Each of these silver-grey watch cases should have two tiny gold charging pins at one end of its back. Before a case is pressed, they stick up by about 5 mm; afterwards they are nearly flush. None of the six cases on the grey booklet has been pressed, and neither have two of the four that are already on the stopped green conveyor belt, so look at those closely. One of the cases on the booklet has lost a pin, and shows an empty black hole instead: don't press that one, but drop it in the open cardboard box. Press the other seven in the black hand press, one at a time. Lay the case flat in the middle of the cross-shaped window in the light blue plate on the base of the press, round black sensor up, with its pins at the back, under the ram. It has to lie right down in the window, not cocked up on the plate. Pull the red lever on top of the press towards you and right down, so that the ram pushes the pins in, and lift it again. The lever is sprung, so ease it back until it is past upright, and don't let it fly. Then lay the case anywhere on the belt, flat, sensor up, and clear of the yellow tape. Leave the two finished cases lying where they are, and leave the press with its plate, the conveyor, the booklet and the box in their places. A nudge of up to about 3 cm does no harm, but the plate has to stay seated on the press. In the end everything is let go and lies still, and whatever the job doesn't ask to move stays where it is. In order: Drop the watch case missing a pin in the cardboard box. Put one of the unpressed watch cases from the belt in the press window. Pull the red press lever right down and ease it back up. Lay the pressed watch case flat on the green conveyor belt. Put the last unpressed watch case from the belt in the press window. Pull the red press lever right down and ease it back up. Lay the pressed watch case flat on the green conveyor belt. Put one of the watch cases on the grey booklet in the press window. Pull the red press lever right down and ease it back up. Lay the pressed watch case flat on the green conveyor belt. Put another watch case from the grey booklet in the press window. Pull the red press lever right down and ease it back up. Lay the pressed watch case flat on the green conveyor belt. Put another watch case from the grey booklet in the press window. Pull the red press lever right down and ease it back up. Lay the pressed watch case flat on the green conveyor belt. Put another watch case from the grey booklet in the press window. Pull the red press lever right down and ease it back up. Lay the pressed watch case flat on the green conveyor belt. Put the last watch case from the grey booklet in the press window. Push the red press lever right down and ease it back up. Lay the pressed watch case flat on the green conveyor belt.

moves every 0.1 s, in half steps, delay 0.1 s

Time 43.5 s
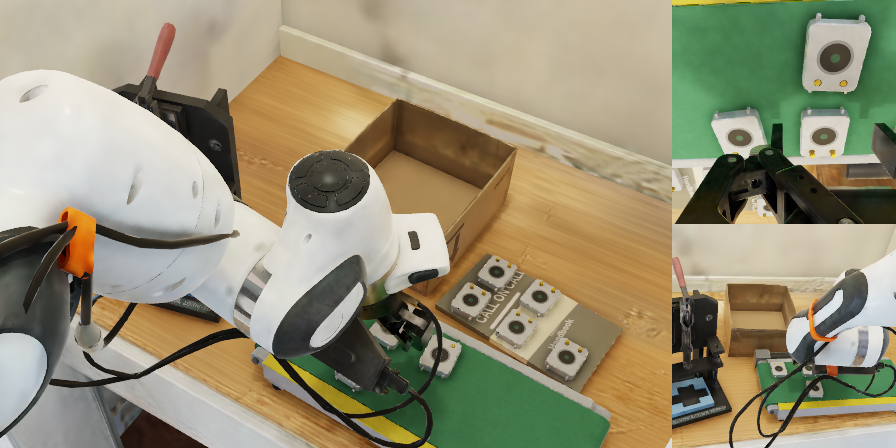C547 R514707396517596524418500557067e446573312

R509518517
R511510516
R511506516
R509506515
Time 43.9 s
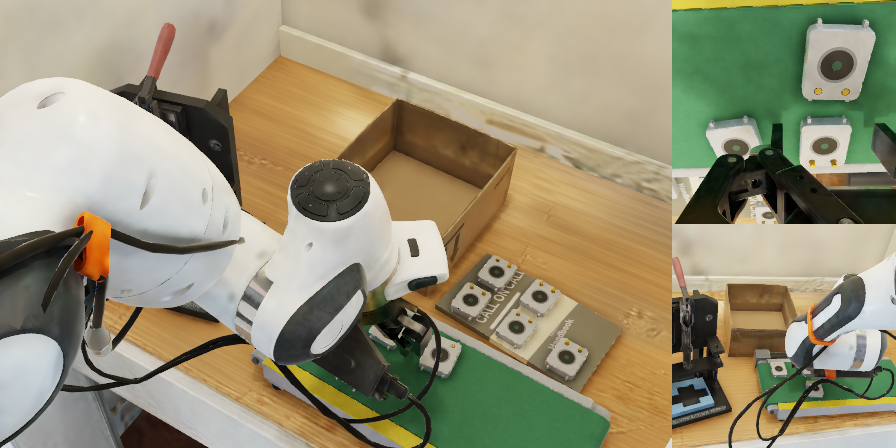C547 R514709396517596524418500557067e447575313

R509508515
R507508513
R505508509
R505504504
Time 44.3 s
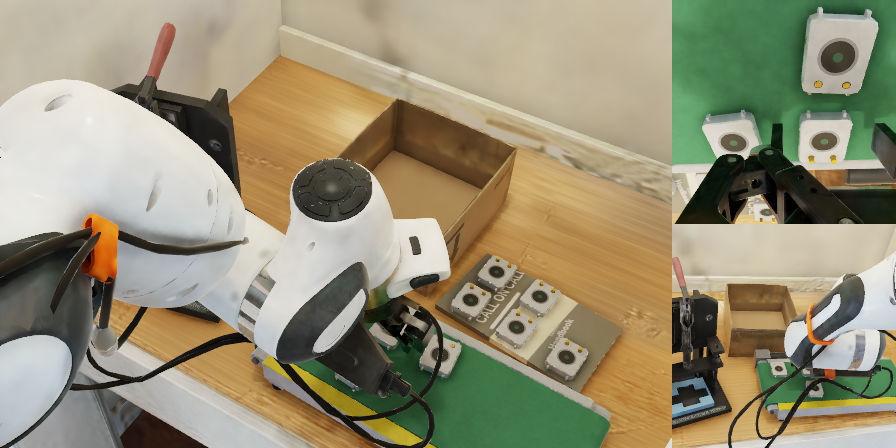C547 R514709398517595525417500556067e448576314

hold
hold
hold
hold
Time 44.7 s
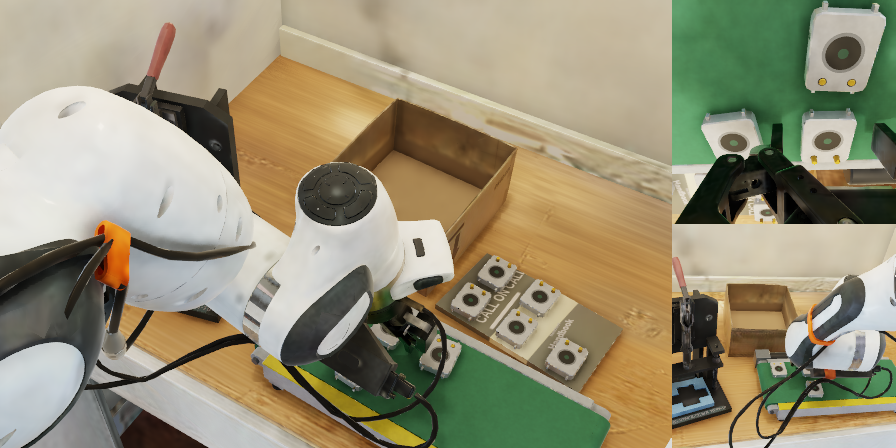C547 R515710399517595526417499556067e449577314

R497498498
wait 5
R498500496498500499460
R498500496498500499460
R498500496498500499460
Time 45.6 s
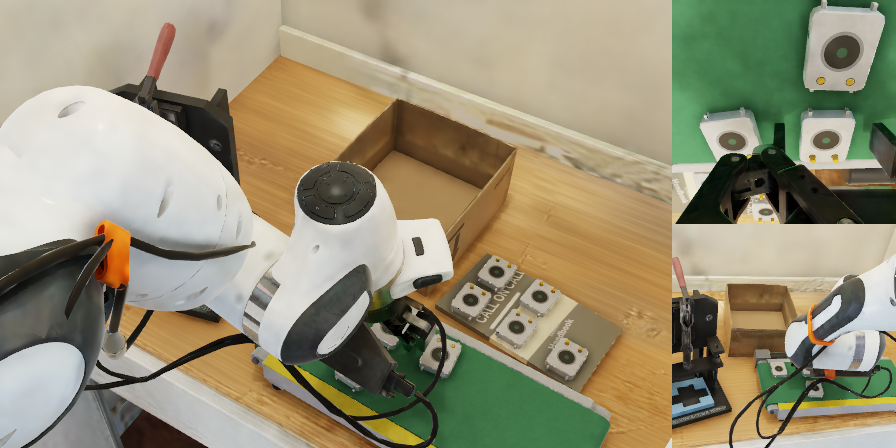C547 R515710399517595526417500556059e449577314

R498500496500502500465
R498500496500502500475
R498500496500502500482
R498478496500502500482
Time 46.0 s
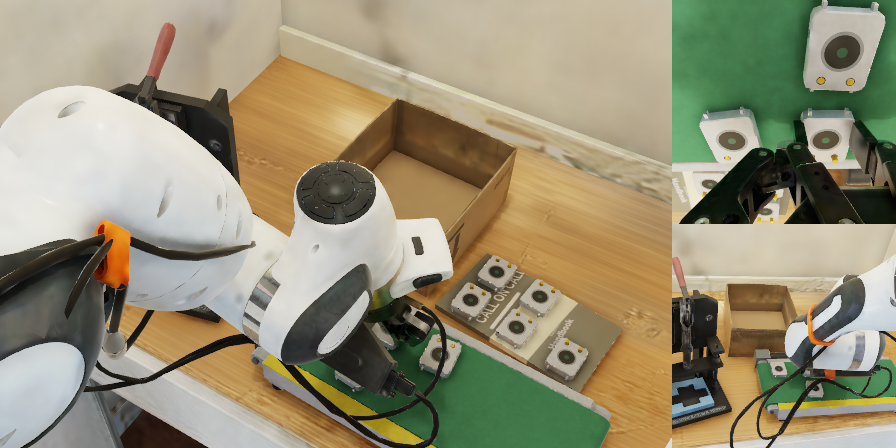C547 R515710399517595526417500555037e448576314

R497454498500502500482
R480436497500500500490
R460426497499498502490
R411444497498492503490
R369462500496488505490
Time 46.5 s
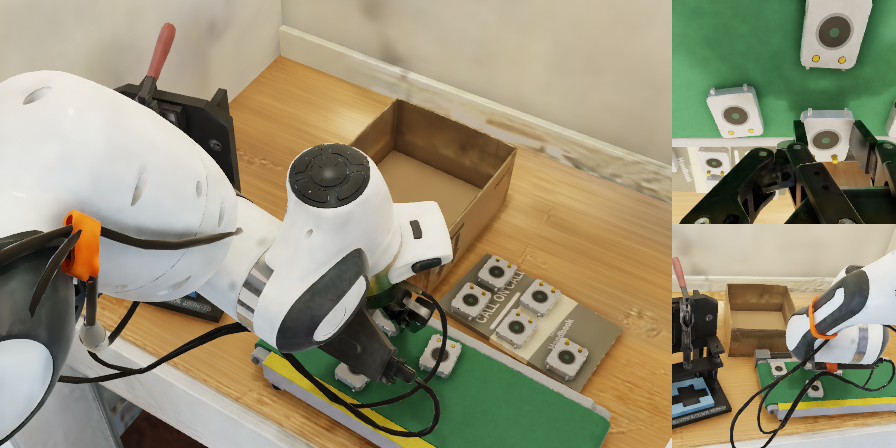C547 R514702400519594527416501554037e445573312

R330482501496486505490
R309492502496482505490
R304494503499482502490
R306492503500480500490
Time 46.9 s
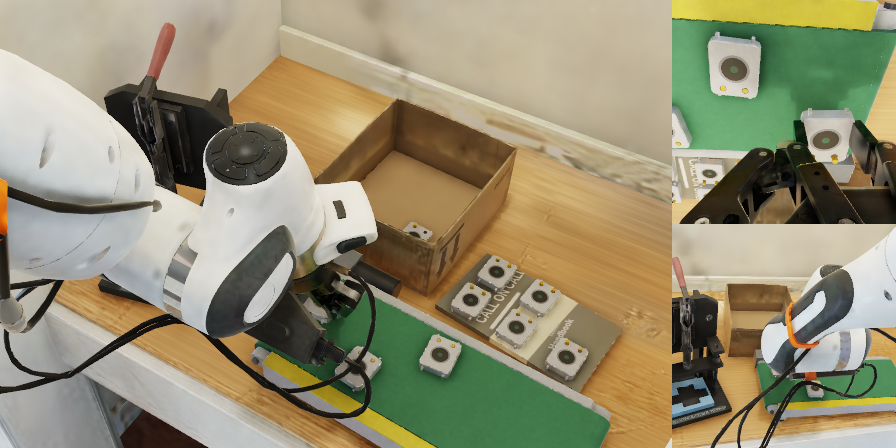C547 R487700402514595527411500546037e435566310

R313496513500482500490
R321502524500482500490
R345516555501482498490
R366530579501484498490
